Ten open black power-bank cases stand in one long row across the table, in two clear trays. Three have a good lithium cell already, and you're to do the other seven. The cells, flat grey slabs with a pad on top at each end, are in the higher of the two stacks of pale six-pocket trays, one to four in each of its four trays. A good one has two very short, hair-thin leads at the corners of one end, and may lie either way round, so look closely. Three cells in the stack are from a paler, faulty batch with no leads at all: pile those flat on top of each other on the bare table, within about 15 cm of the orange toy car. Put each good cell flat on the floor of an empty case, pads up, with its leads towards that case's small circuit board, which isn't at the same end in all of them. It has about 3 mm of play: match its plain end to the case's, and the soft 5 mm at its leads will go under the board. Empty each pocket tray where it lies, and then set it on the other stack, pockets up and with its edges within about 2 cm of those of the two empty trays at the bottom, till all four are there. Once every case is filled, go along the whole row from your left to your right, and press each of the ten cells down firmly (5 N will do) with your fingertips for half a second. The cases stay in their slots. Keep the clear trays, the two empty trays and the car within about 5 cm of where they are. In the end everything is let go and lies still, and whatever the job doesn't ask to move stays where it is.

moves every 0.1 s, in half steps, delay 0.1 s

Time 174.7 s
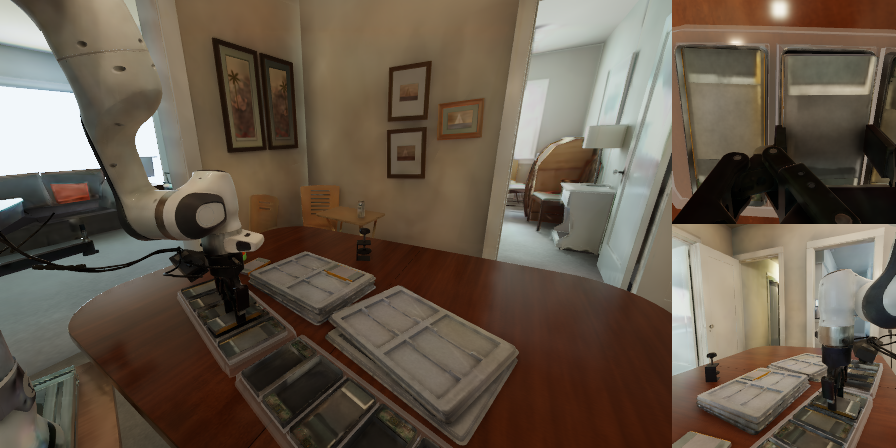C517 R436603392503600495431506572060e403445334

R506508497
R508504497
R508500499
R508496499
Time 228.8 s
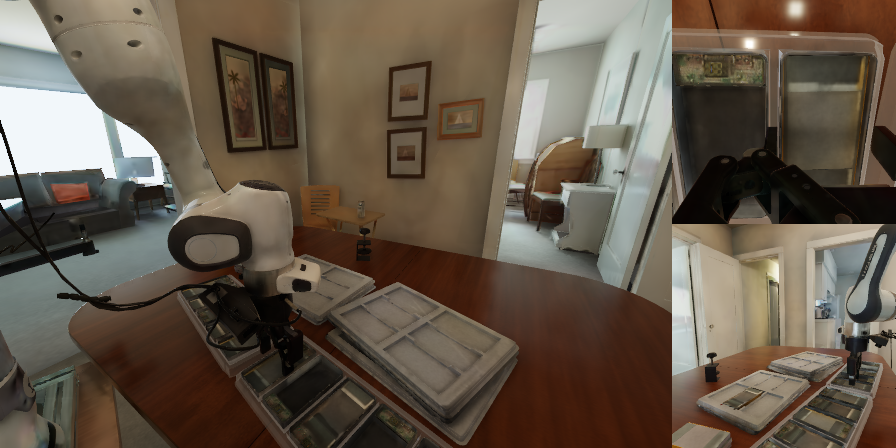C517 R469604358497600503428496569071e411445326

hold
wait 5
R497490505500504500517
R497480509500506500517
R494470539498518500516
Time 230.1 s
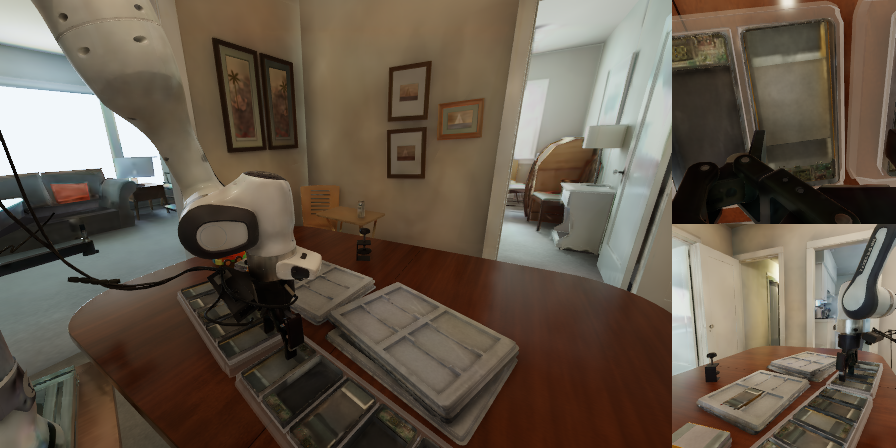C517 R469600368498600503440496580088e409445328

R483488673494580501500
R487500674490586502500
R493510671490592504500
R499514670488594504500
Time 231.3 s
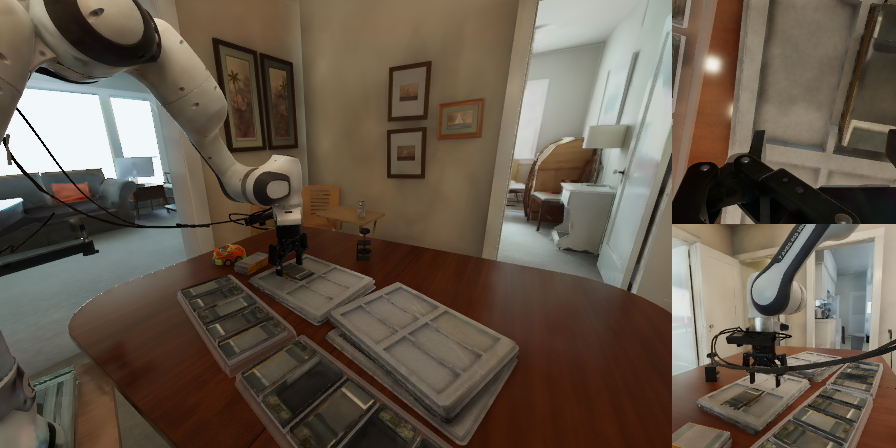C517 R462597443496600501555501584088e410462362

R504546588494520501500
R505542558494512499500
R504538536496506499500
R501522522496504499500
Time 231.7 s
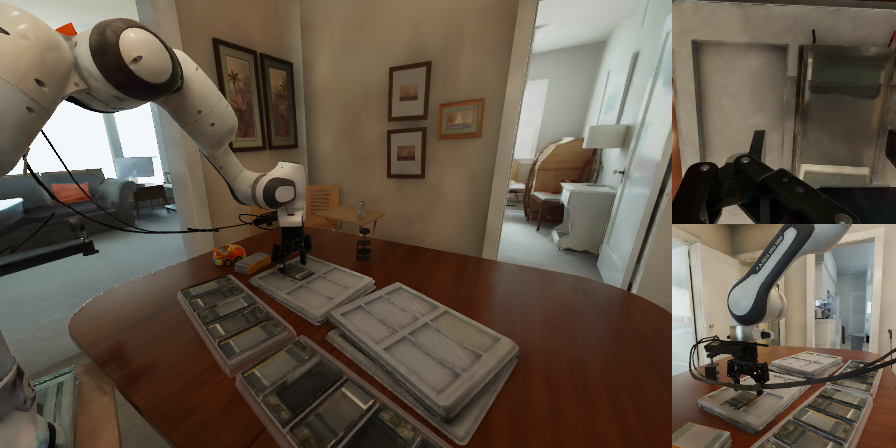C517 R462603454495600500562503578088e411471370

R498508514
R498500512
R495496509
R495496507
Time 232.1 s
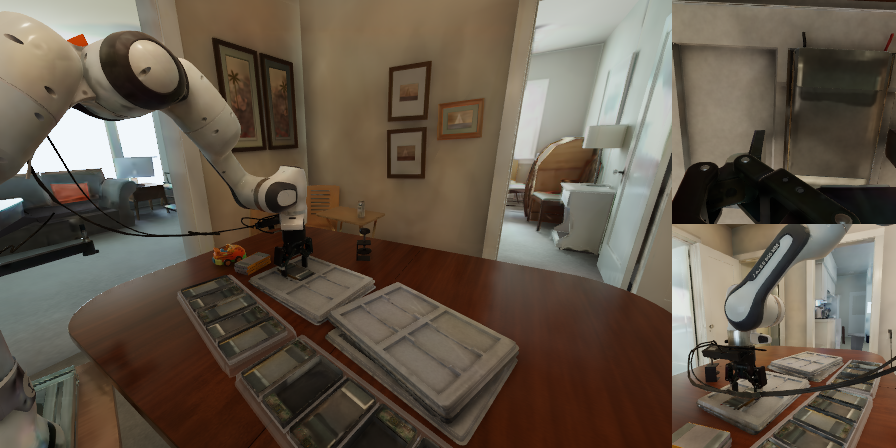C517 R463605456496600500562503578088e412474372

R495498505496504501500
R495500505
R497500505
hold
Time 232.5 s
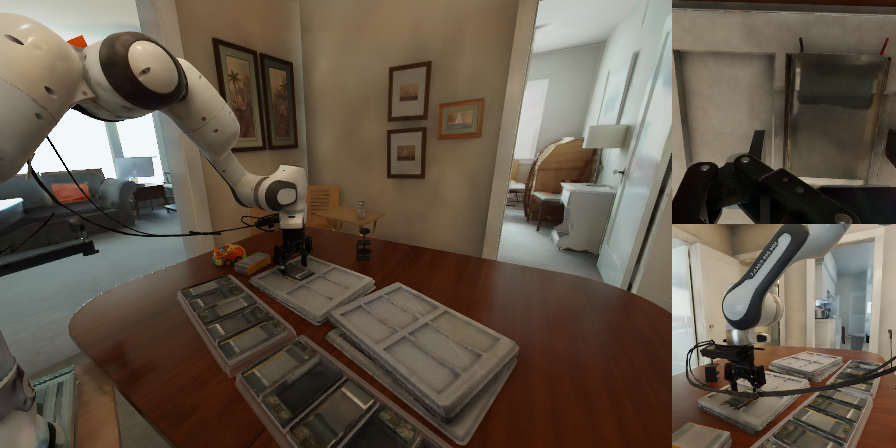C517 R462605456495600499563504577088e411474372

hold
hold
hold
hold
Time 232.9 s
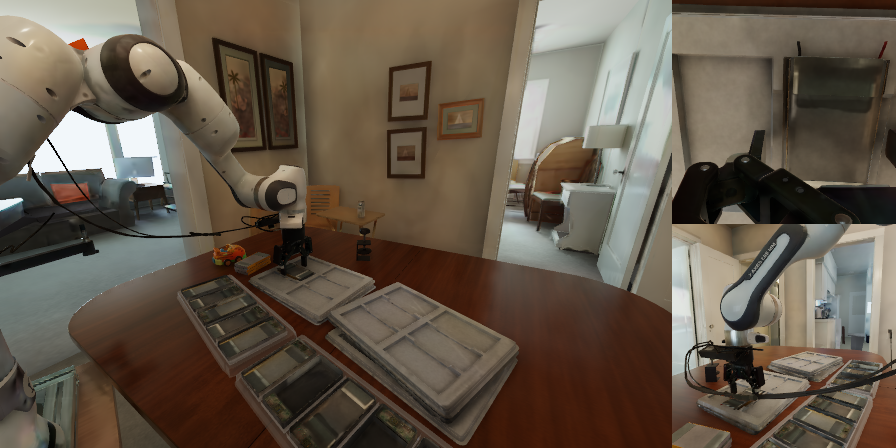C517 R462605456496600498563504577088e411475373

hold
hold
hold
R498500500500500500460
R498500500500500500460
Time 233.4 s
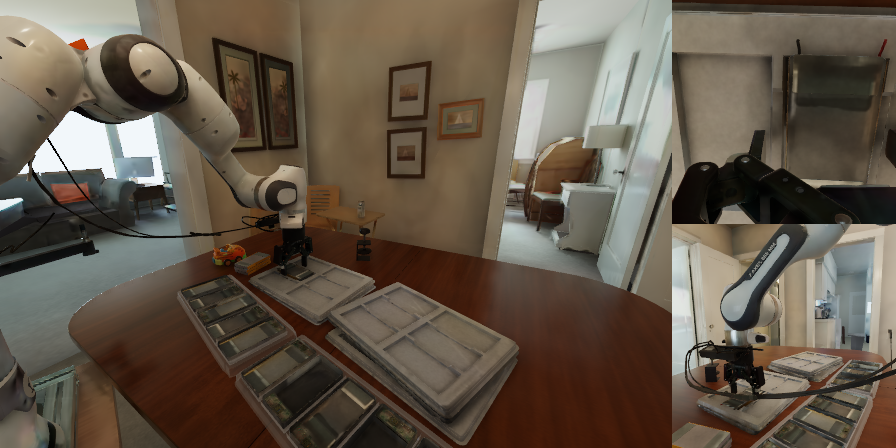C517 R463605456496600498564504577087e411475373

R498500500500500500460
R498500500500500500468
R498500498500500500477
R497502496500500500483
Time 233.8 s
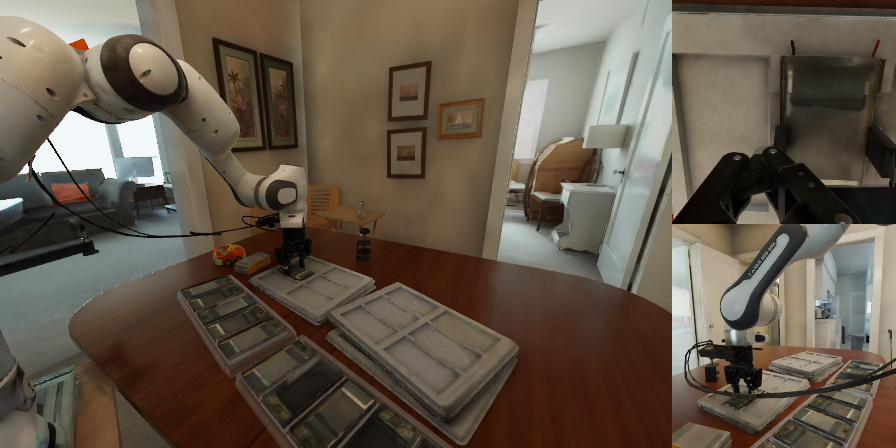C517 R463605457496600499564504577061e411475373

R497502496500500500483
R497502496500500500483
R497502496
R497502496
R497502496
R497502496
R497490496
R497478496
R497454494
R499432492500498500490
R505420465500488500490
R512418437502480498490
R523432387502462498490
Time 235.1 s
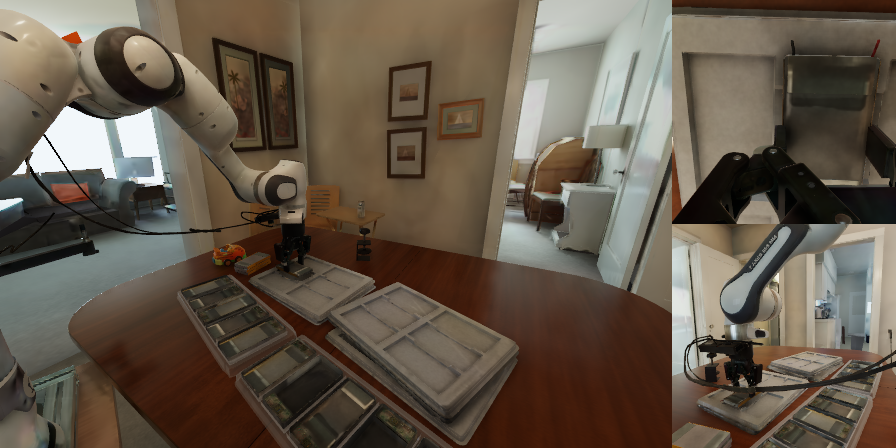C517 R462600456495600499562504578060e411472370

R532446347504450497490
R539460324506436497490
R539466312508428497490
R533470313510420496490
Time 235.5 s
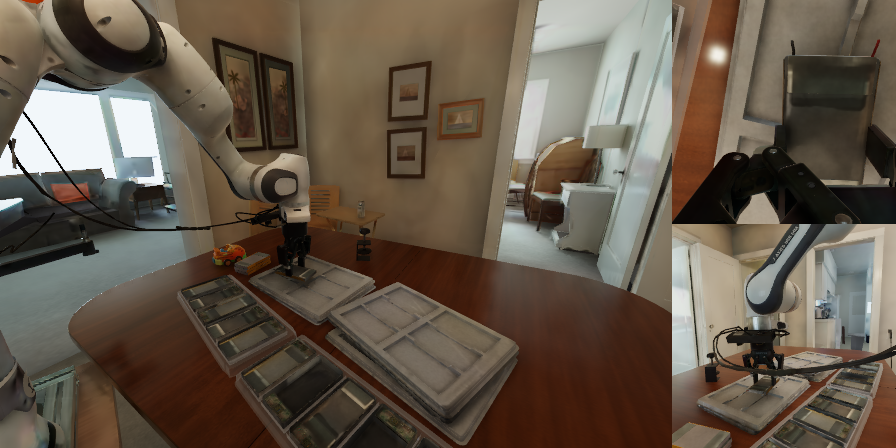C517 R467596436495600497542505590060e411462361

R527470315510416496490
R524470320510414496490
R525468324510412496490
R527468326512412496490
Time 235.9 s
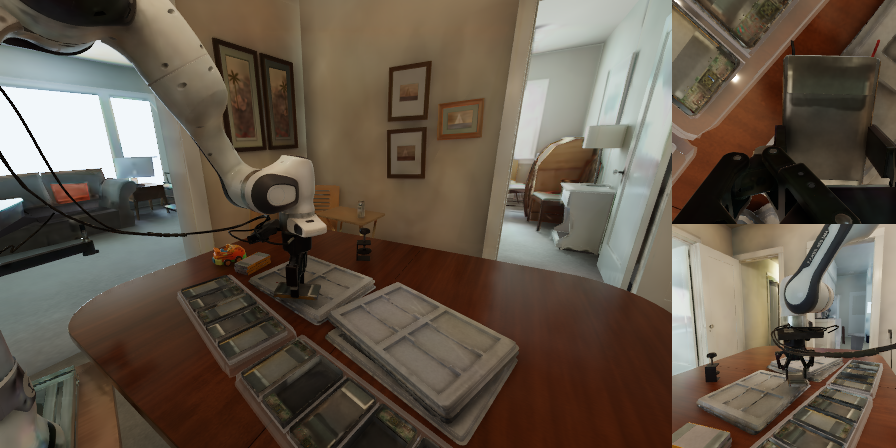C517 R473596409494600498504502600060e413453347

R529468327512412496490
R532470329510416496490
R534470331510418496490
R533474339510426496490
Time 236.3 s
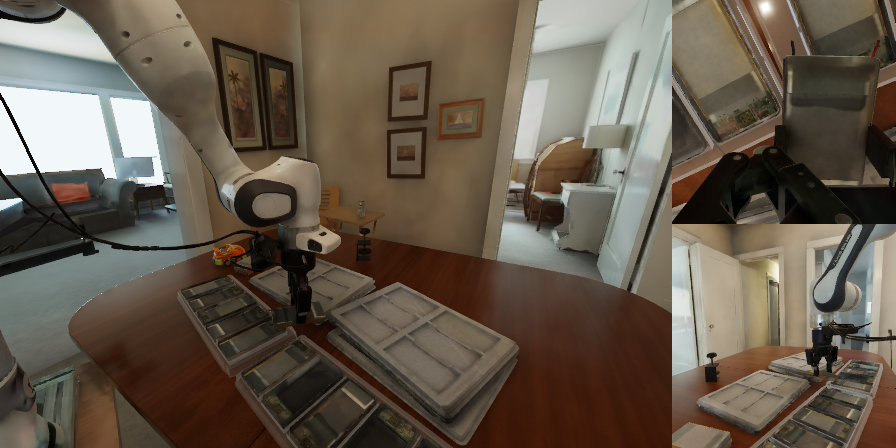C517 R477596382492600499463498593060e413448334

R536476342508432497490
R535486361507444495490
R535494375505456495490
R530508406505470493490
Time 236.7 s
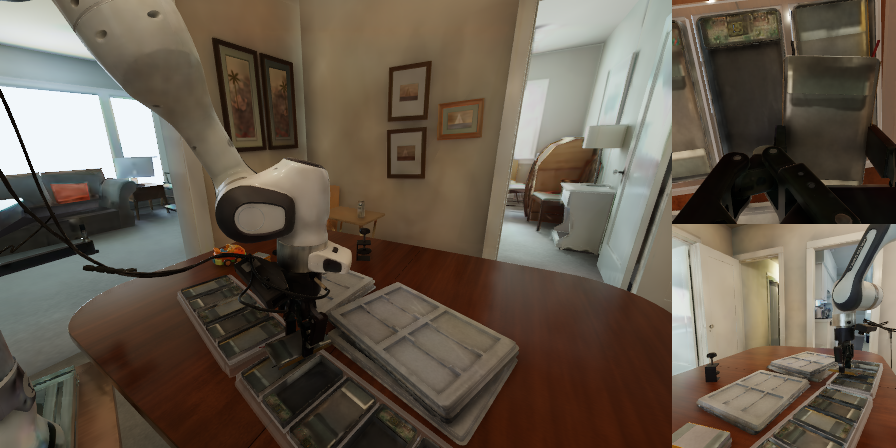C517 R480596358490600499436495577060e412445326

R528518431503482493490
R522520462503488493490
R522522482503492493490
R521514495503494493490
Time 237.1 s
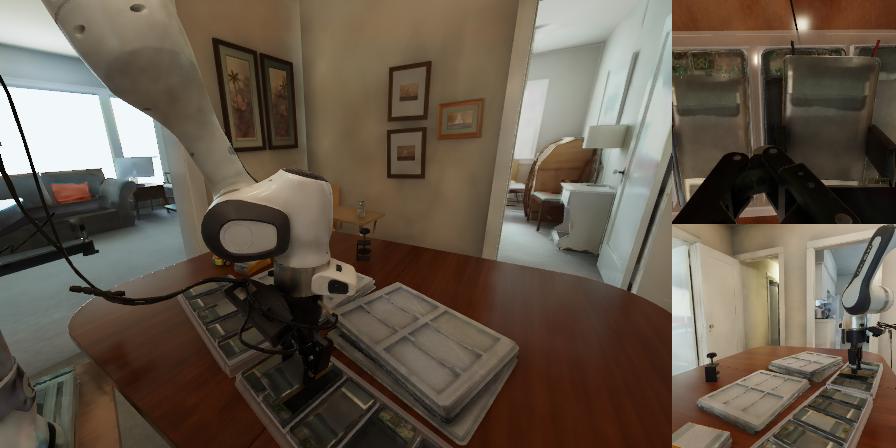C517 R481599347491600499430494571060e414446323

R524504498503496493490
R524498500503496493490
R525492502503496493490
R525490502503496493490
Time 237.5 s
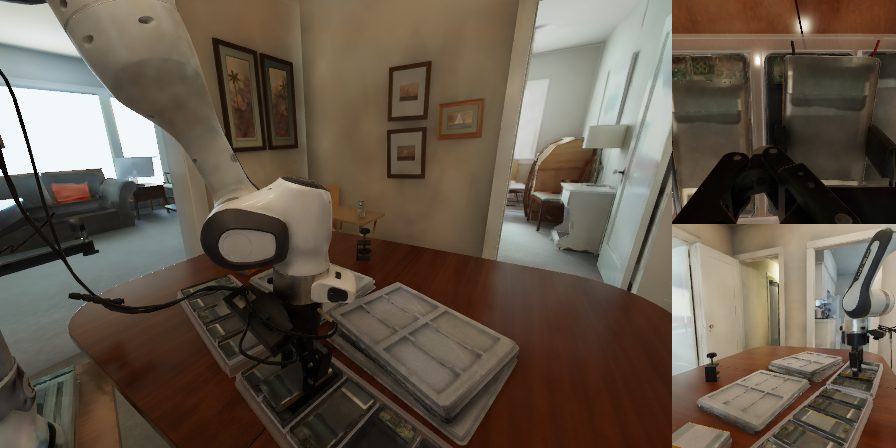C517 R481602346491600498430494571060e416446324

R525490502503496493490
R520492501503498495490
R516492501
R510494500
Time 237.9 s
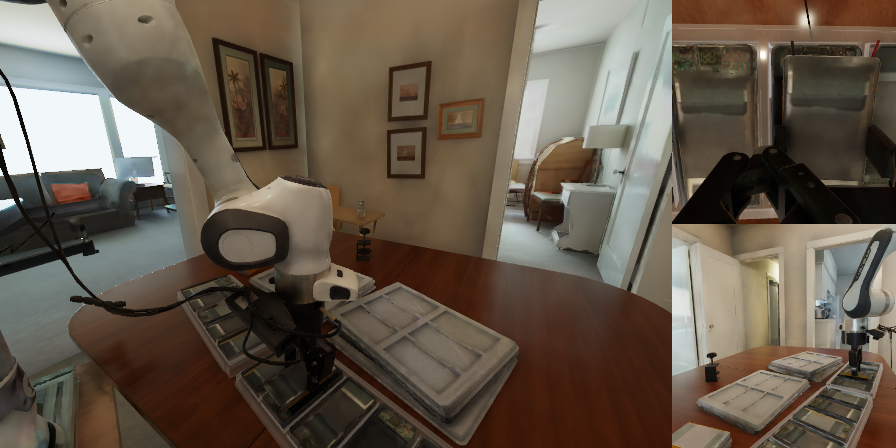C517 R483601346493600499429495570060e416446324

R507496503
hold
hold
hold
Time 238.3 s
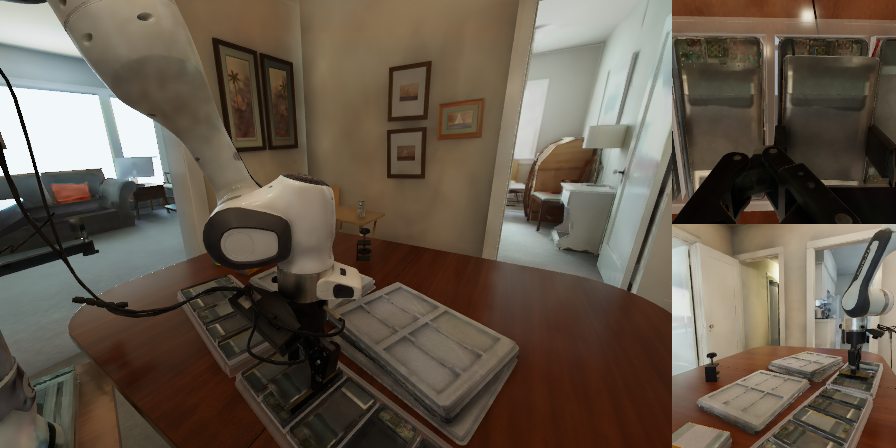C517 R484600346494600500429495570060e416446324

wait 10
R498510500500498500490
R500516500
R502518500500496500490
R502522498
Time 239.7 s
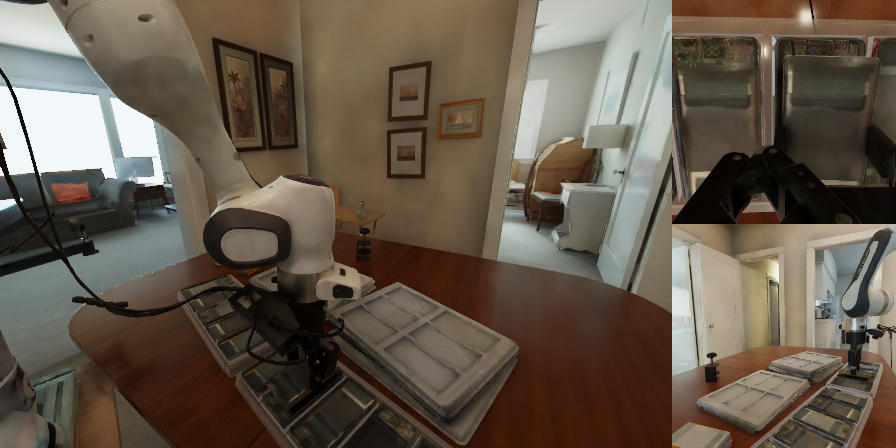C517 R484601347493600500428495570060e416447324

R506526499
R508520499
R510516500
R512510500
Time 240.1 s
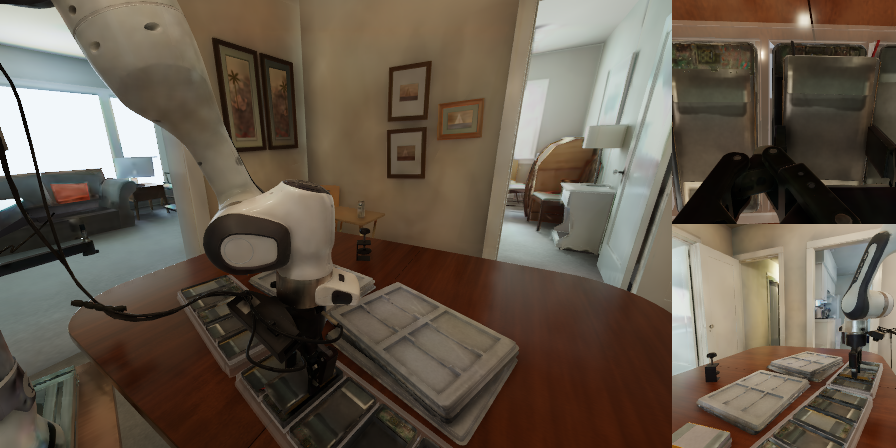C517 R483603346492600500428494569060e417447325

R514506502
R517506503
R517504503
R515504504
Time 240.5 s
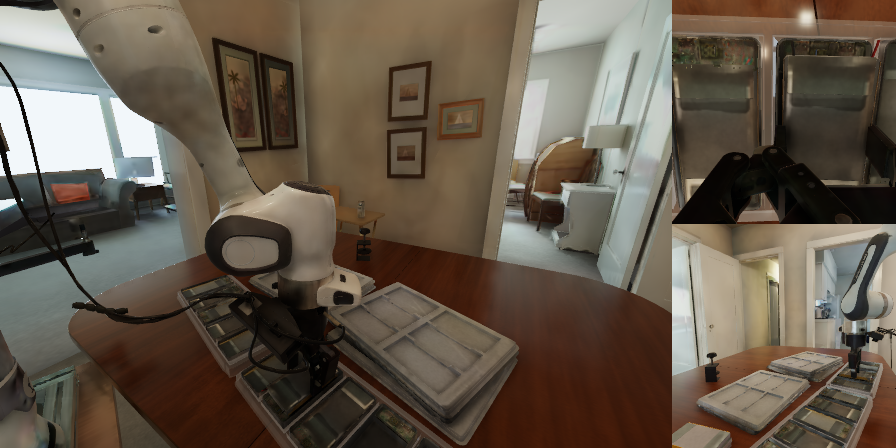C517 R484603347493600500428495569060e418448325

R515504504
R511504502
R506504501
R504504499
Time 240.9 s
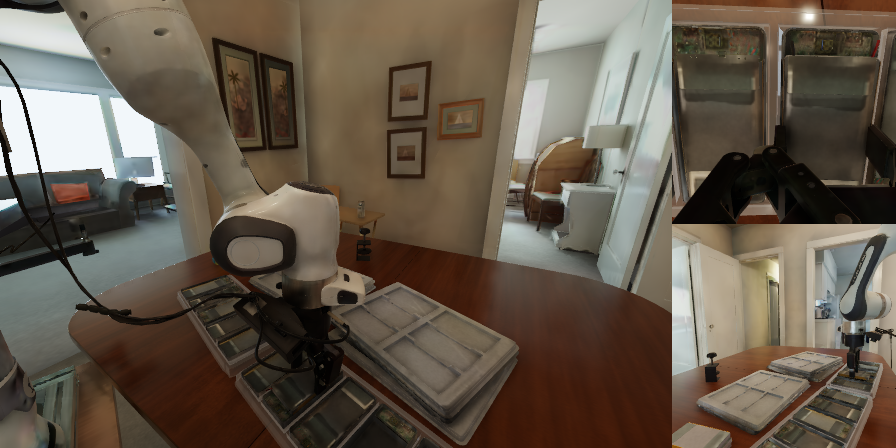C517 R486603347493600500428495569060e419448325

R502502500
hold
hold
hold
R502500502
R504498501
R502498502
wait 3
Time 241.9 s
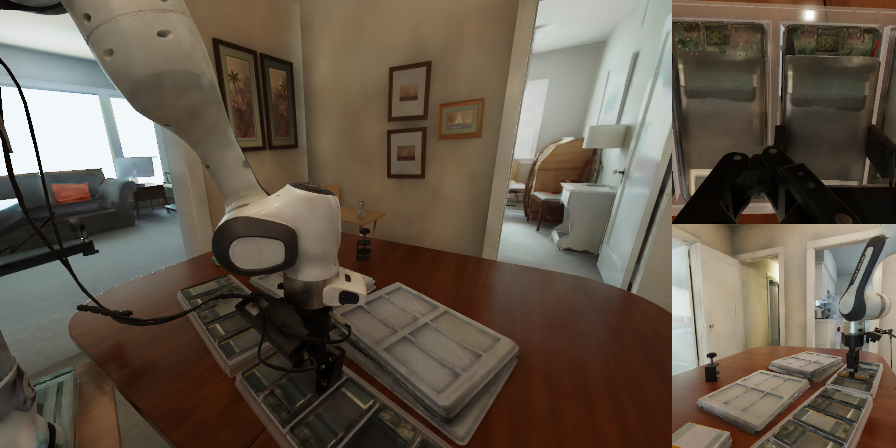C517 R486604347493600500427495569060e419448326

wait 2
R502498500498500500514
R502498500498500500511
R502498500498500500511
hold
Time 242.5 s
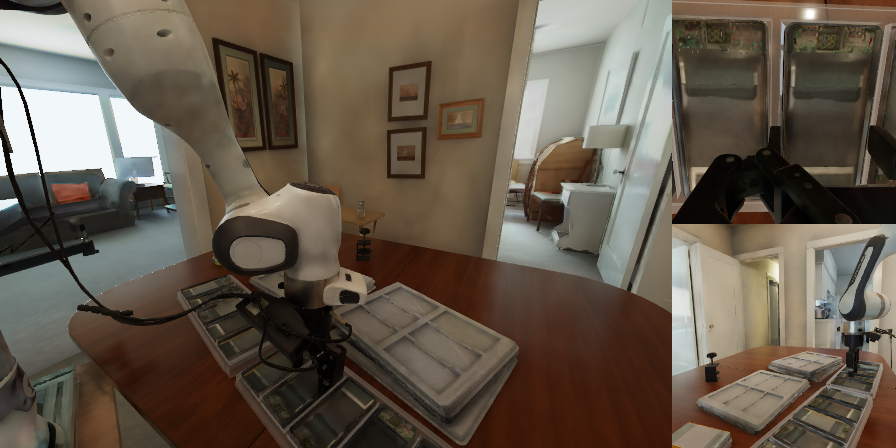C517 R487603348494600500427495569069e419448326

R493502497
R491504497
R491504497
R493502497
R493502497
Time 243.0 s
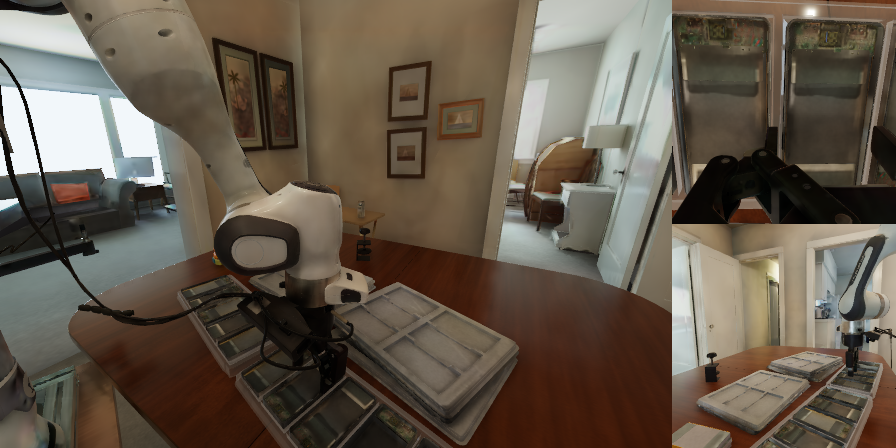C517 R487603348494600500427495568071e419449326

R496500499
hold
R498486502
R499474504
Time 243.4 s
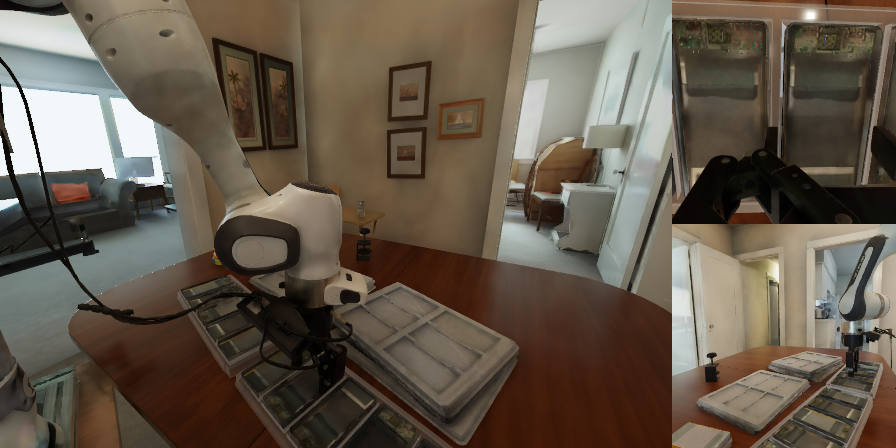C517 R486604347493600499427496569071e419448326

R496452537502498500471
R495430570502498498471
R491430621503498495473
R484440656503498495483
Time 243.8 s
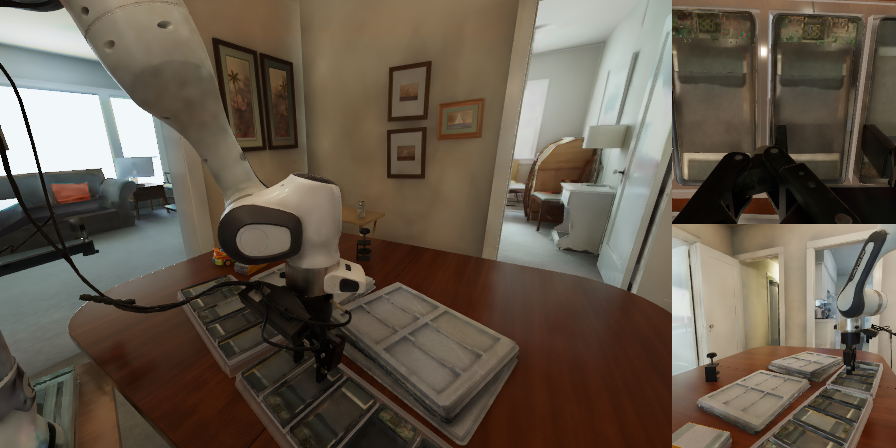C517 R486600352493600498427496568054e417447326

R480460679503496495492
R481478685
R485492685501496496500
R493502683
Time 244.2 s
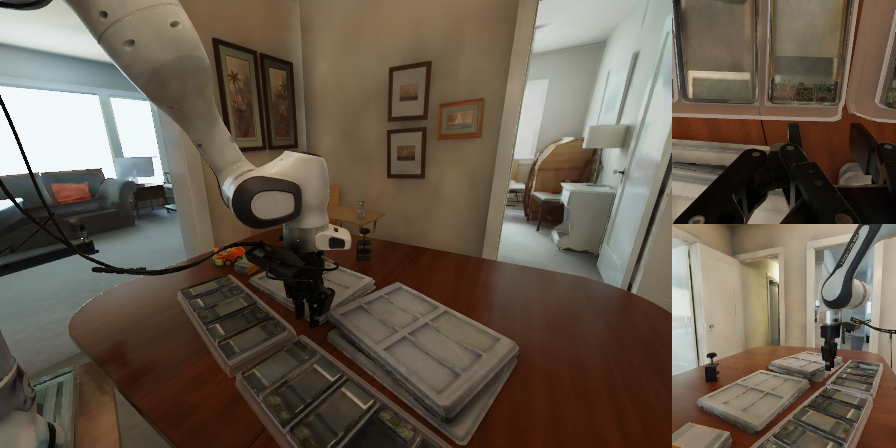C517 R482593379496600500426497567042e413447331

R497508685499498496500
R499510686
R500510690499498496500
R498510693
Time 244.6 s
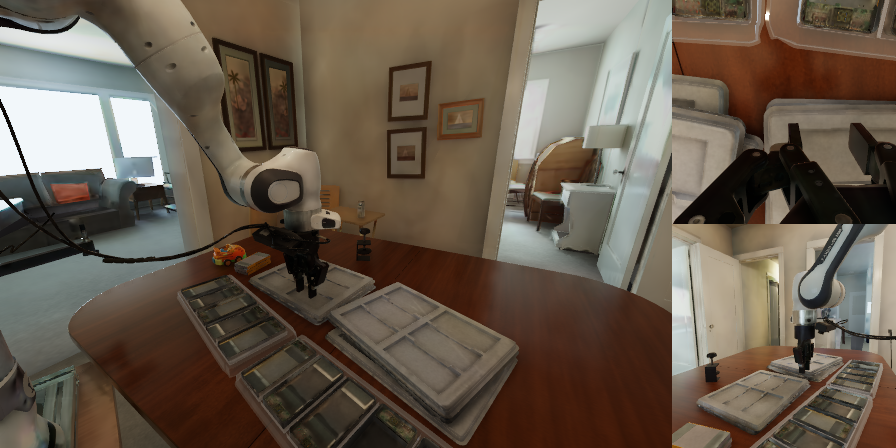C517 R479592406499600500425499566042e414451341

R499518684500498498500
R499526674
R505542645
R507556622
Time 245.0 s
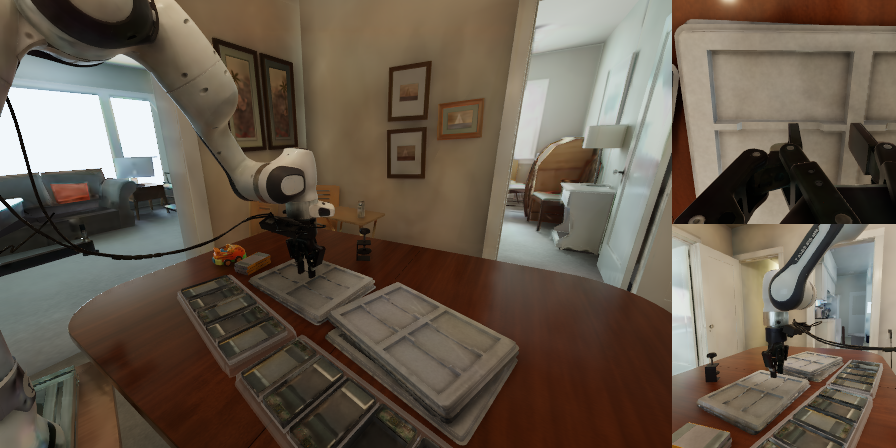C517 R476593432501600500424501565042e417459353

R511560583
R513560555
R511548533
R509534521
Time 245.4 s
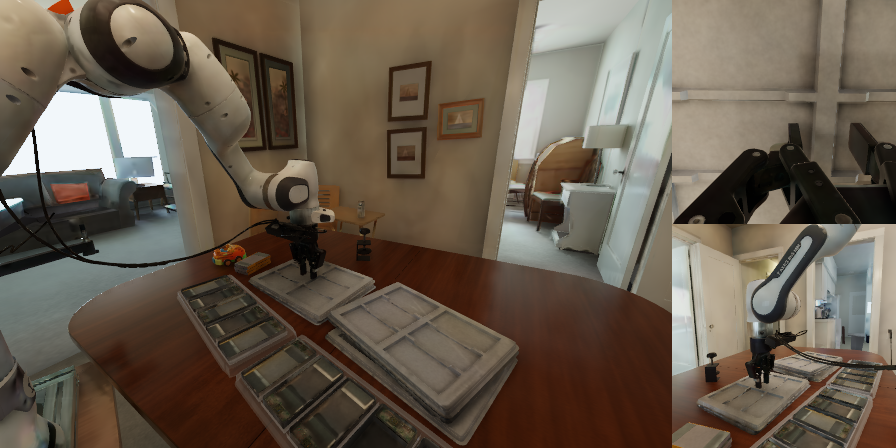C517 R476601442500600499424501565042e420468361

R507516519
R507506517
R507500517
R504498515
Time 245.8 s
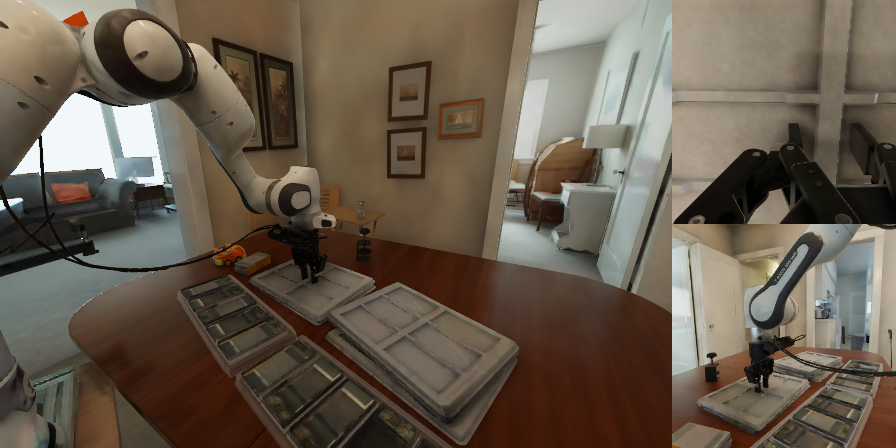C517 R477604443500600498424501565042e421470363

R504500514
R504500514
R502502512
R502502510
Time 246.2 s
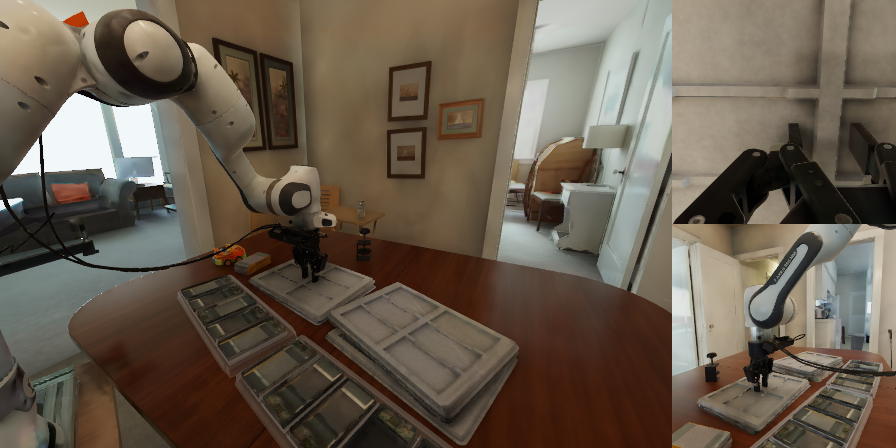C517 R477604444500600499424501565042e421471363

R501504506
R501502504
hold
hold
